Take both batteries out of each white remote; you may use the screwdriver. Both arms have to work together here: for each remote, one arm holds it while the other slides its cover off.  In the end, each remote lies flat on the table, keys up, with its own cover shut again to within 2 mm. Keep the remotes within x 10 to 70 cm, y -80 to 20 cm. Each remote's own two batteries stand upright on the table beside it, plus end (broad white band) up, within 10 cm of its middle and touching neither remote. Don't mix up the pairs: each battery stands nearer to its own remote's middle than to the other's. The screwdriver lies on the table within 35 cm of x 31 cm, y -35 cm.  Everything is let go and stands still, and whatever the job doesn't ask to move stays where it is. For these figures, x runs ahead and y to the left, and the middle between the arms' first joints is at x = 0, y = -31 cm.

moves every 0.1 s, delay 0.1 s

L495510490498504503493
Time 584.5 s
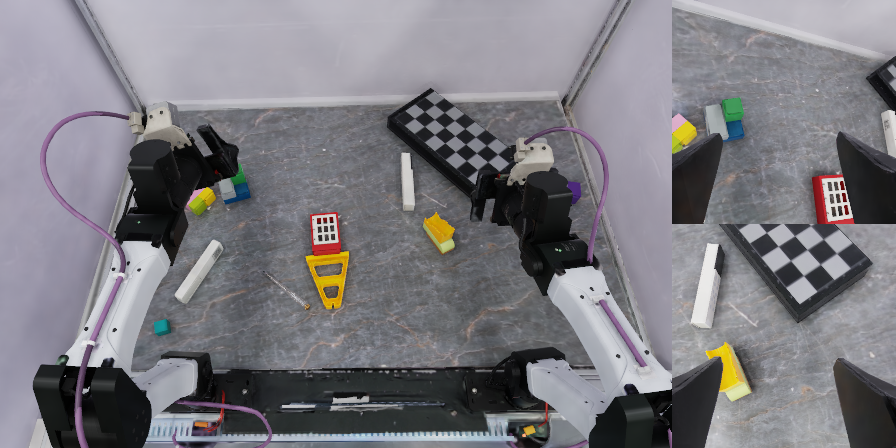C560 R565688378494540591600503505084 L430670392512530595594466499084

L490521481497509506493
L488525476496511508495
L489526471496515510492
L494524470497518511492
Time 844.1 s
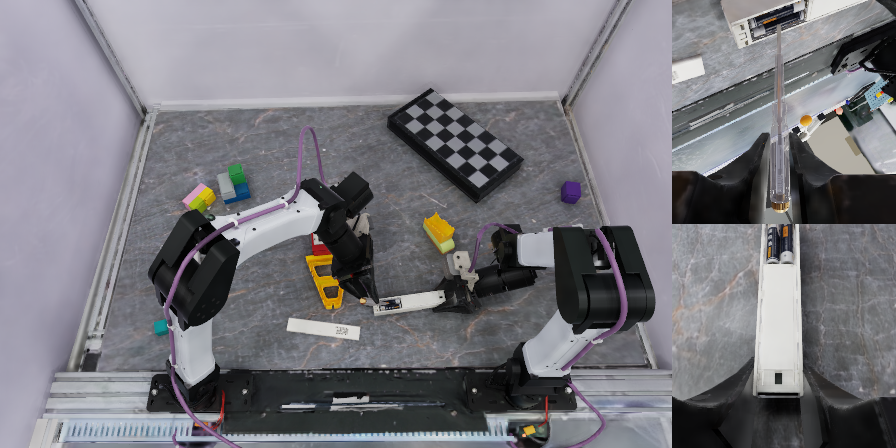C560 R535733336409541490490500599029 L504713331548579462587452509013

R502504497 L501505502
R502504497 L501503501
R502504497 L501502501
R502504497
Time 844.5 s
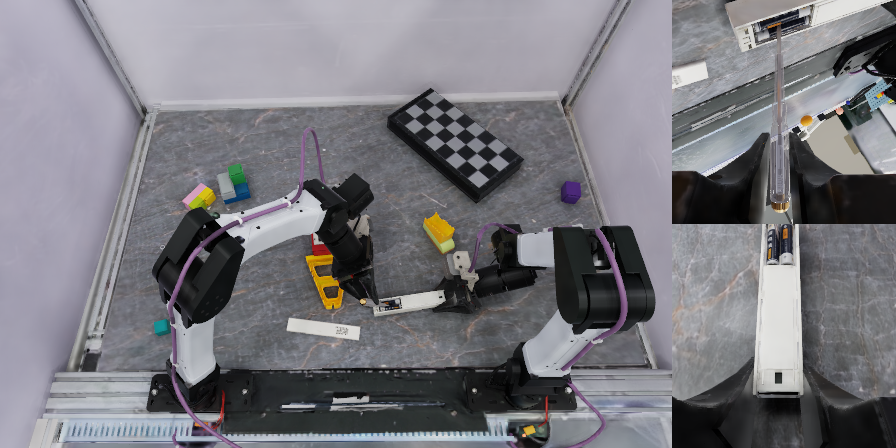C560 R535733336409541490490500599029 L504715331547579461587452510013

R502504497
R502504497
R502504497
R502504497
R502504497 L501504503501500500490
R502504497 L502507506503500501490
R502504497 L502511509505499501490
R502504497 L502515511506499502490
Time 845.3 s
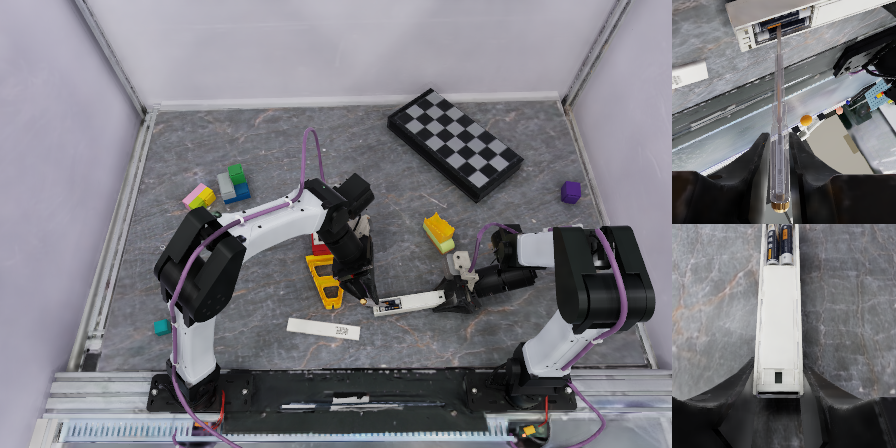C560 R535733336409541490490500599029 L505715331547579460588453510013

R502504497 L503518514508499502490
R502504497 L503520516509499502490
R502504497 L504522517510499502490
R502504497 L504523518510499502490
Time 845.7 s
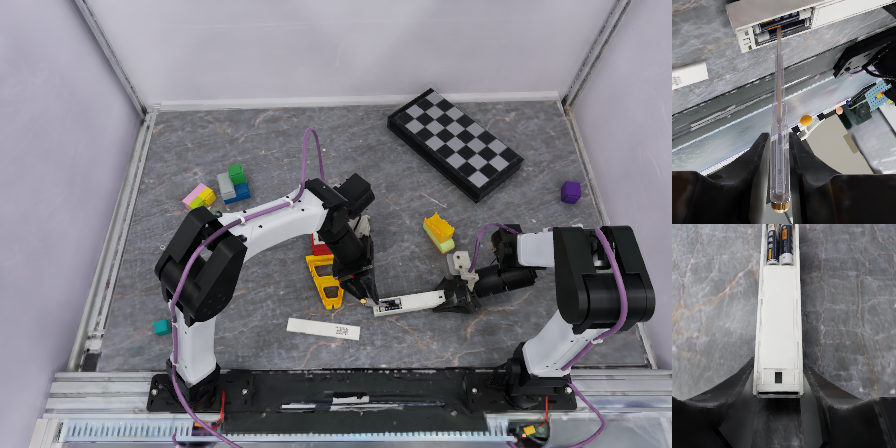C560 R535733336409541490490500599029 L505715331547579460588453510013

R502504497 L504525520511499503490
R502504497 L504527522512498503490
R502504497 L505529524513498503490
R502504497 L505529524513498503490
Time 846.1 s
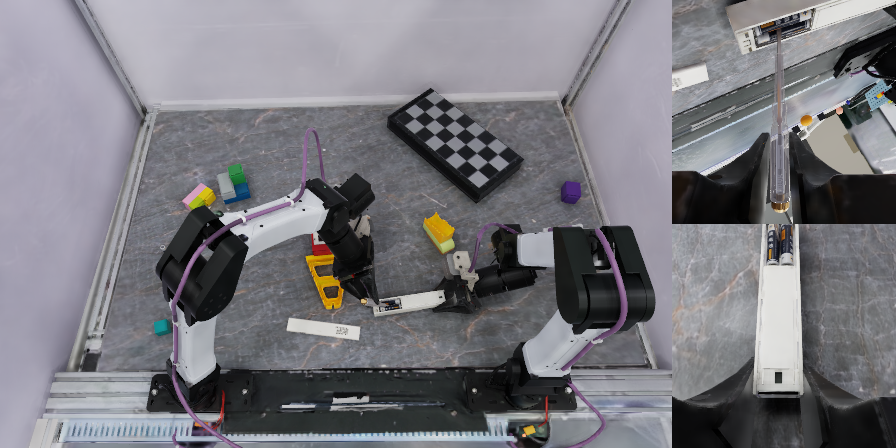C560 R535733336409541490490500599029 L505716331547579460588453510013

R502504497 L504528524513498503490
R502504497 L504528523513498503490
R502504497 L504527524514498503490
R502504497 L504527523514498503490
R502504497 L504527523514498503490
R502504497 L504527523514498503490
R502504497 L504527523514498503490
R502504497 L504527523514498503490
R502504497 L504527523514498503490
R502504497 L504527523514498503490
R502504497 L503521518511498502490
R502504497 L502516513508499502490
R502504497 L500514510513500497490
R502504497 L498512506517501493490
R502504497 L498511503522504494490
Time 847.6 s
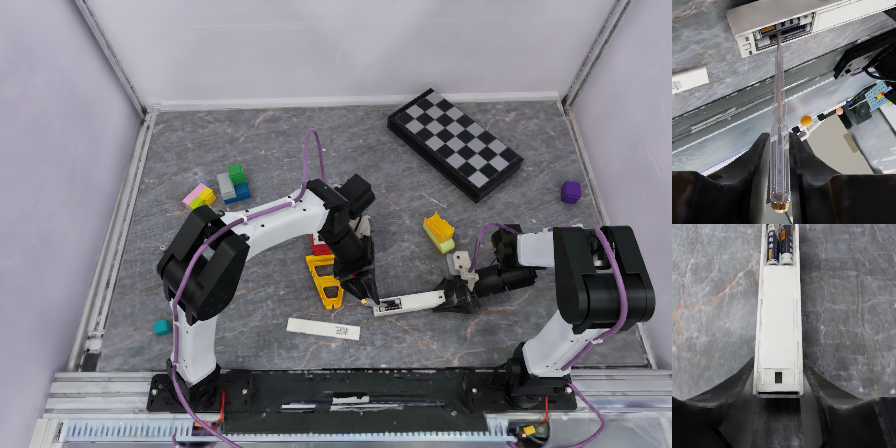C560 R535733336409541490490500599029 L505716331549578461587451509013

R502504497 L500509503525506498490
R502504497 L502507502526507503490
R502504497 L503506501527507505490
R502504497 L502505499527507505490
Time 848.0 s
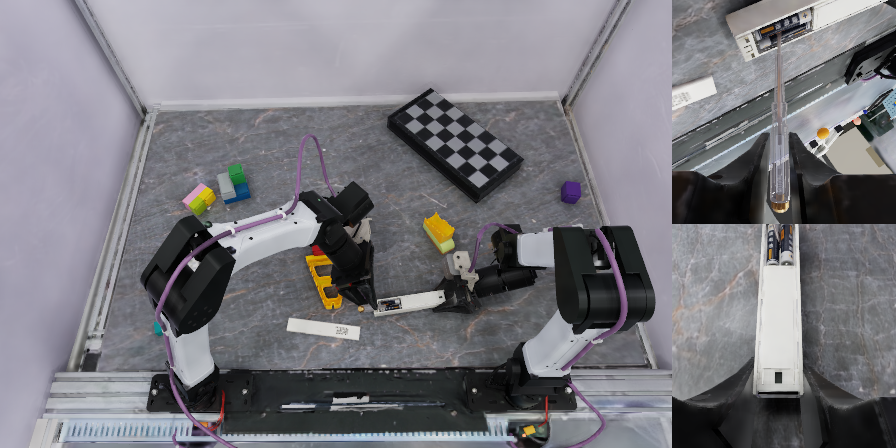C560 R535733336409541490490500599029 L504717329547584472586450495013

R502504497 L502505499526507505490
R502504497 L502504501520505503490
R502504497 L501504501519505503490
R502504497 L498502499518504504490
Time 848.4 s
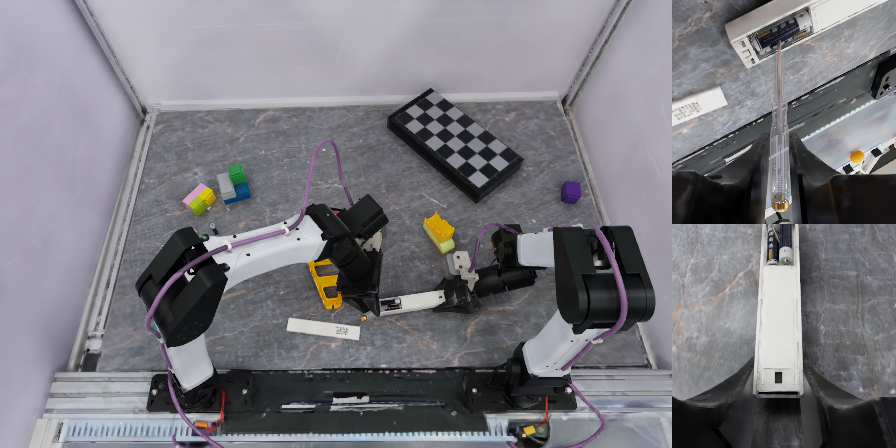C560 R535733336409541490490500599029 L505718328541589483588456481013

R502504497 L498501499517504504490
R502504497 L497502498518504505490
R502504497 L496502498518505505490
R502504497 L496501498515504504490
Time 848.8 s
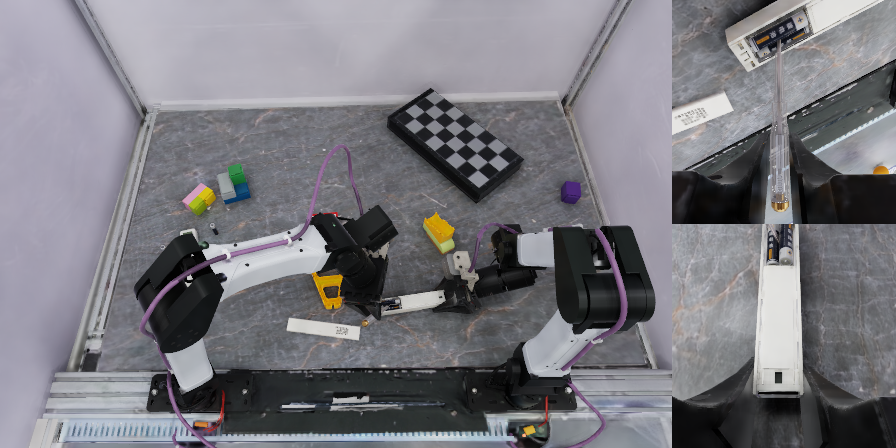C560 R535733336409541490490500599029 L506719327537593493588463471013

R502504497 L496500499511502503490
R502504497 L495499501507500501490
R502504497 L495499501505500500490
R502504497 L495498501504500500490
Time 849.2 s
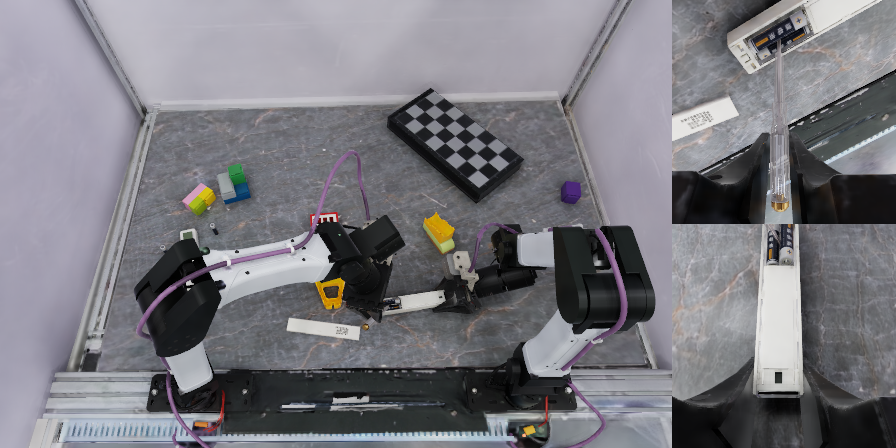C560 R535733336409541490490500599029 L506719327534594499588468466013

R502504497 L495498501504500500490
R502504497 L496498501504500500490
R502504497 L497498500
R502504497 L499497500
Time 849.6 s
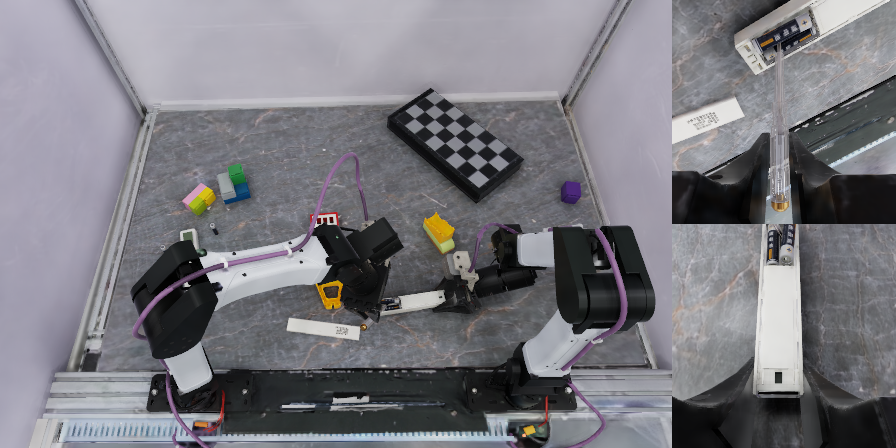C560 R535733336409541490490500599029 L505720327533594502589470465013

R502504497 L501496500
R502504497 L502496500
R502504497 L502496500
R502504497 L502496500
R502504497 L502497500
R502504497 L502497500
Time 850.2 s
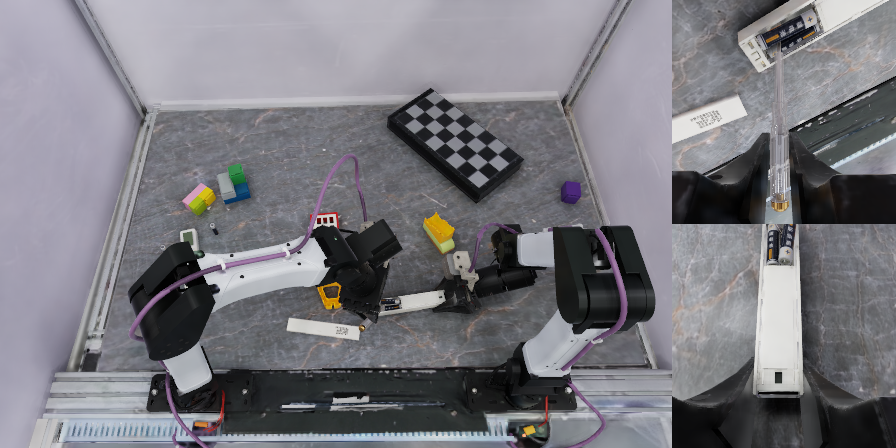C560 R535733336409541490490500599029 L504720327533594503589470464013

R502504497 L502498500
R502504497 L502498500
R502504497 L502498501
R502504497 L502499501
R502504497 L502498501
R502504497 L502499501
R502504497 L502499501
R502504497 L502499501
R502504497 L502499501
R502504497 L502499501
R502504497 L502499501
R502504497 L502496503497503501490
R502504497 L503494505494506502490
R502504497 L503494507491509502490
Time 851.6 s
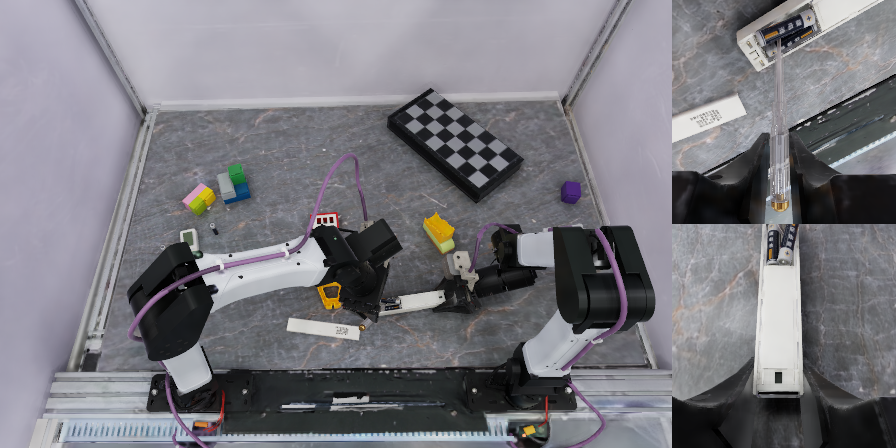C560 R535733336409540490490500599029 L505718327534594503588470463013

R502504497 L499502507489511504490
R502504497 L491510501486512507490
R502504497 L489511497484514507490
R502504497 L490508496484514506490
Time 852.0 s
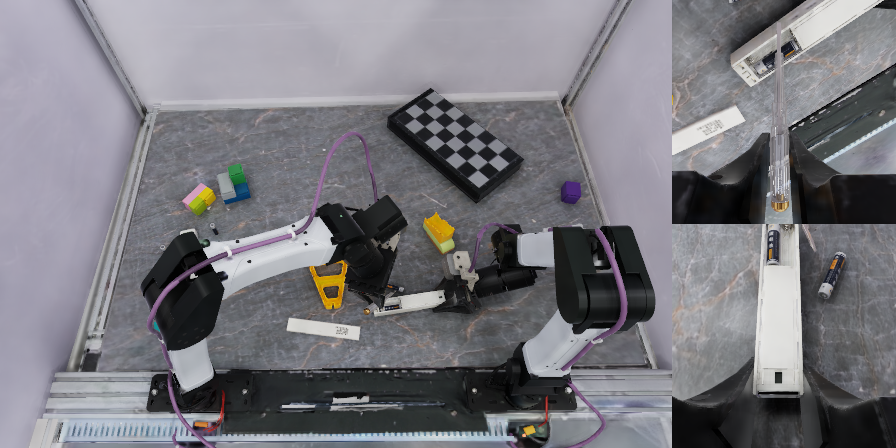C560 R535733336409540490490500599029 L507715333535594497585467458013

R502504497 L490507497484514505490
R502504497 L489507496484514505490
R502504497 L489507495483514504490
R502504497 L489506492486511504490
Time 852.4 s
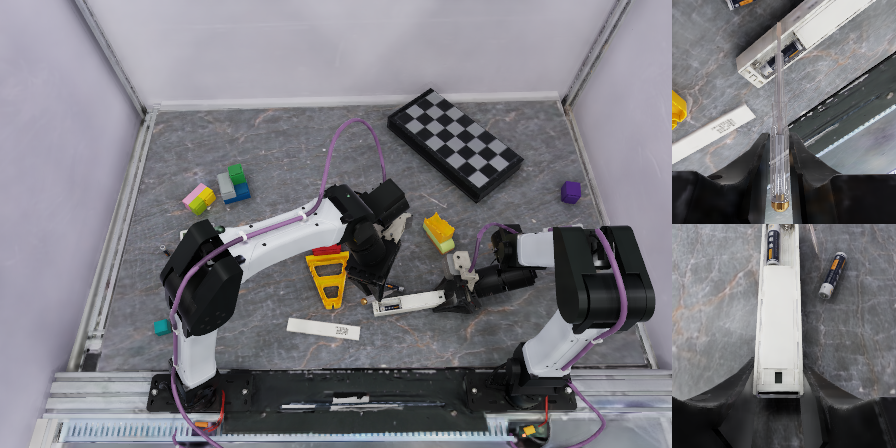C560 R535733336409540490490500599029 L507715336532594486580465451013

R502504497 L489505490488507503490
R502504497 L489502487491504502490
R502504497 L490500487492502502490
R502504497 L490499489493501501490
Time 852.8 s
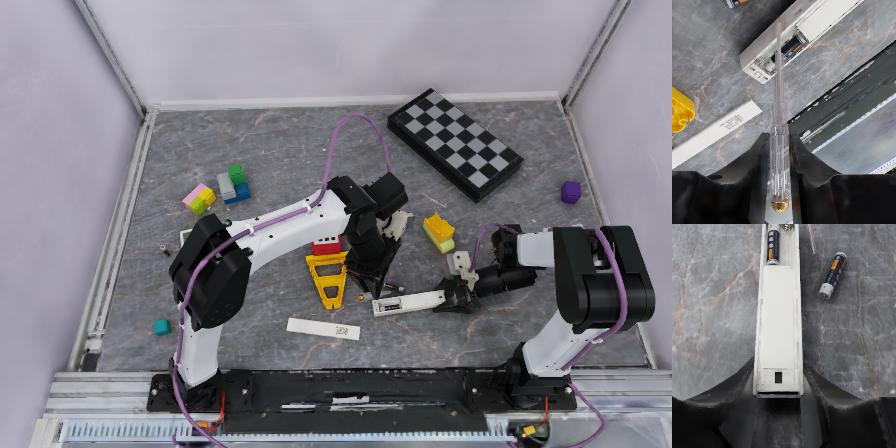C560 R535733336409540490490500599029 L506715336531593480577463447013

R502504497 L490497488493501501490
R502504497 L490497489493500501490
R502504497 L491498489493500501490
R502504497 L491499490493500501490
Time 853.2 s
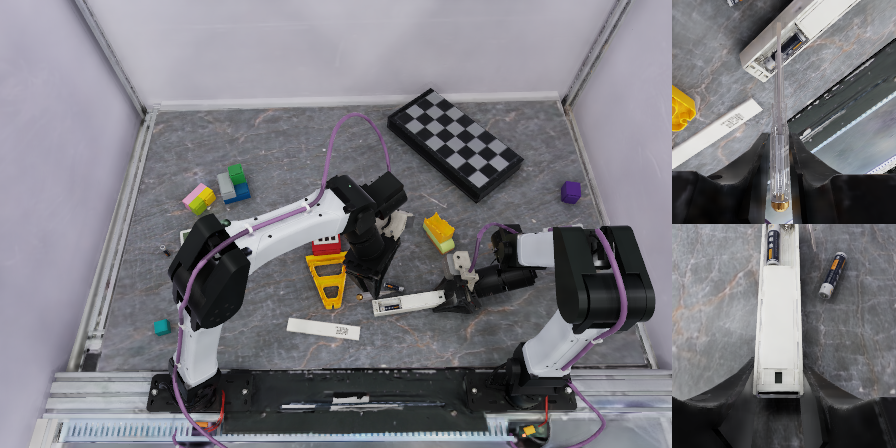C560 R535733336409540490490500599029 L506714336531593479576463447013

R502504497 L491500492493499502490
R502504497 L491500493493499502490
R502504497 L491500494494499502490
R502504497 L492500493494499501490
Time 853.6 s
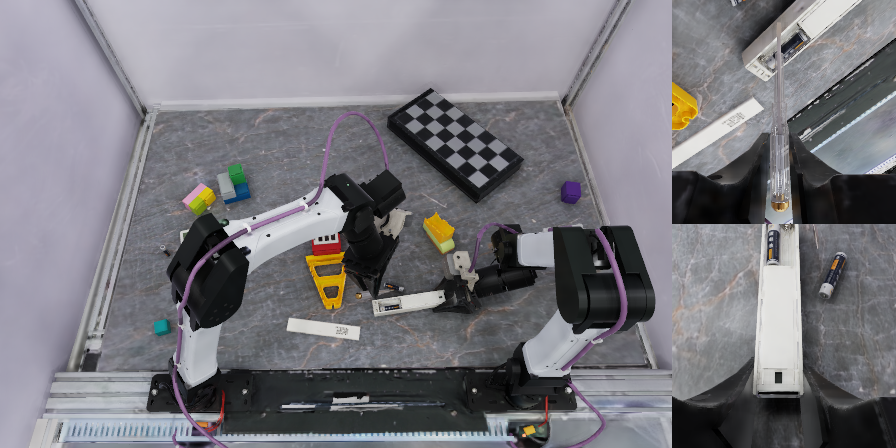C560 R535733336409540490490500599029 L505714337531593480577463448013

R502504497 L493500492494500501490
R502504497 L493500491494500501490
R502504497 L493500491494500501490
R502504497 L494500491494500501490
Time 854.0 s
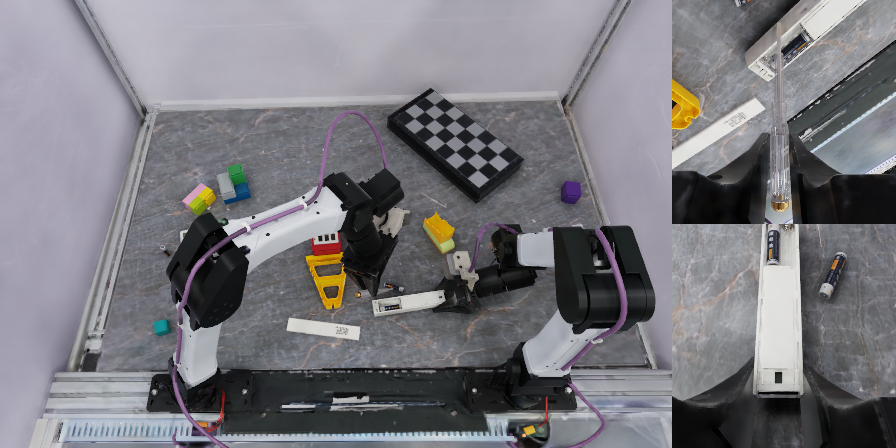C560 R535733336409540490490500599029 L505714337531593479577463448013

R502504497 L494500491494500501490
R502504497 L494501492495500502490
R502504497 L496501494497500501490
R502504497 L498501497
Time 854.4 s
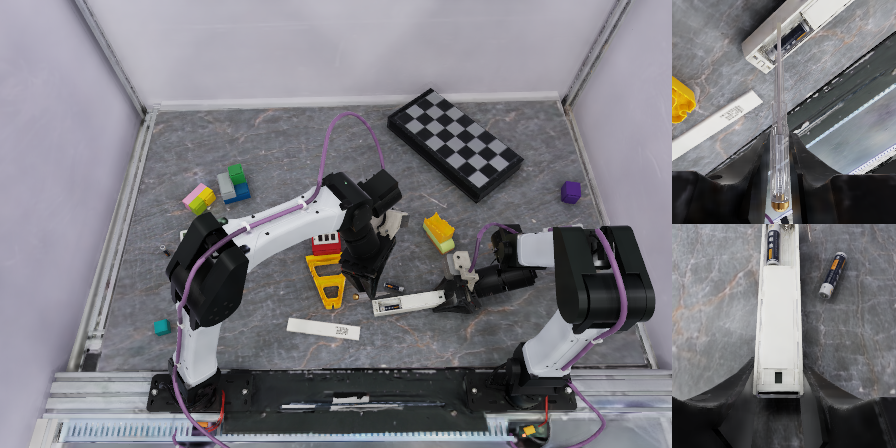C560 R535733336409540490490500599029 L504714336531592476577461450013

R502504497
R502504497
R502504497
R502504497
R502504497 L498498496508504500490
R502504497 L494496490515508500490
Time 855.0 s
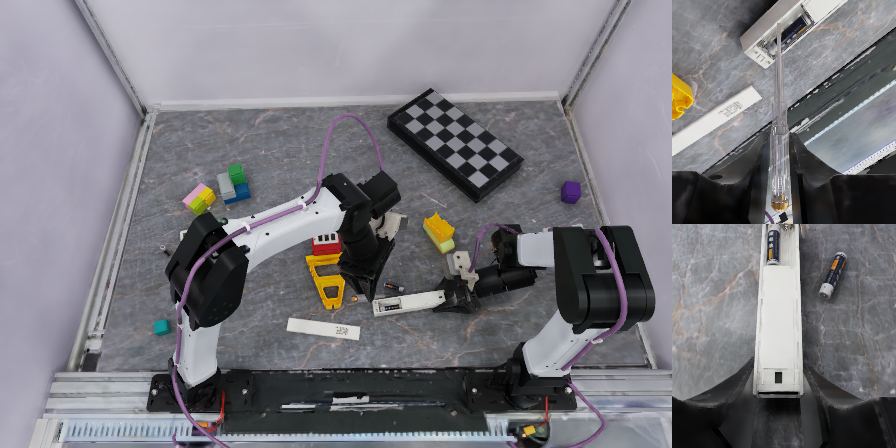C560 R535733336409540490490500599029 L503714335530592474577461450013

R502504497 L493496488521511500490
R502504497 L495498490526513500490
R502504497 L497502499524517499490
R502504497 L495506507522519499490
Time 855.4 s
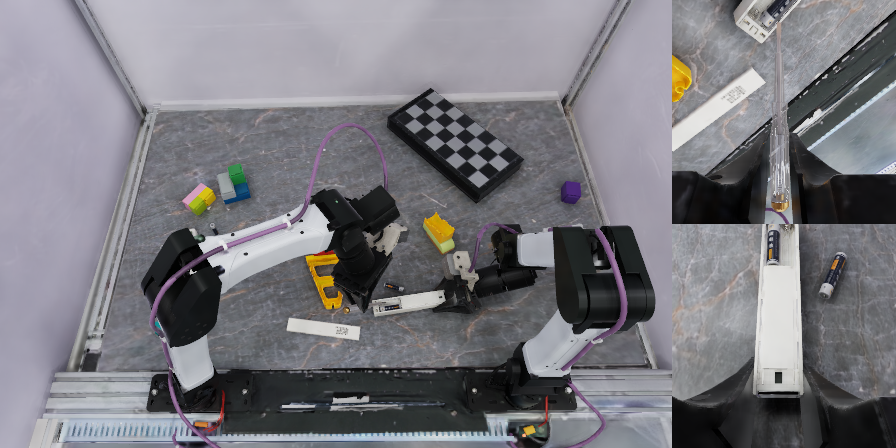C560 R535733336409540490490500599029 L500711329529594484571468437013

R502504497 L495507513520522498490
R502504497 L494507513519524498490
R502504497 L496504511518526497490
R502504497 L498503511518526497490
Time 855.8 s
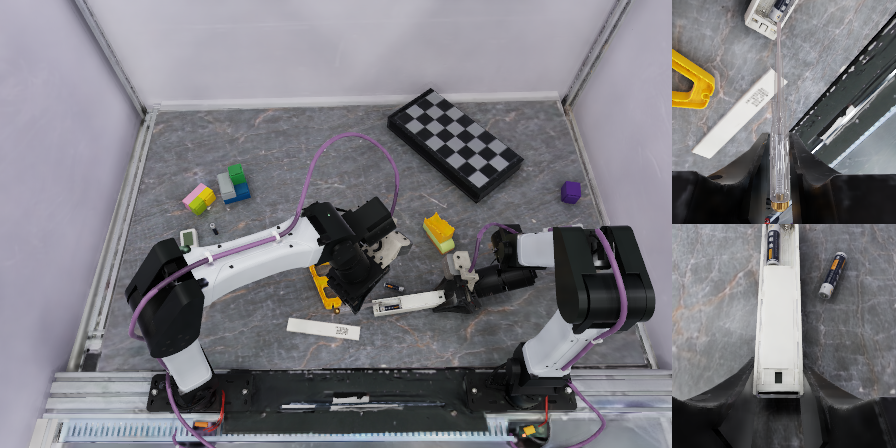C560 R535733336409540490490500599029 L496712330529595493554478419013

R502504497 L499504511518527497490
R502504497 L499504512518527497490
R502504497 L501505513518527497490
R502504497 L502504514518527496490
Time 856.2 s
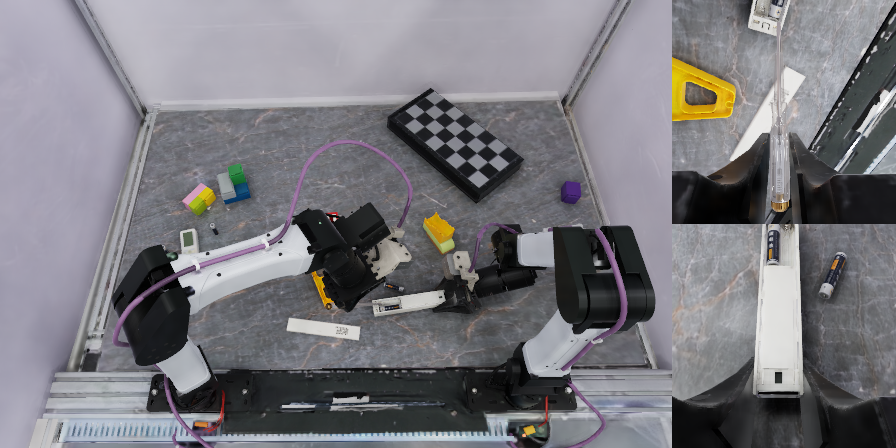C560 R535733336409540490490500599029 L495712331531595496534485407013

R502504497 L504503515517527497490
R502504497 L505503515517527498490
R502504497 L508501516517527501490
R502504497 L508501516517527503490
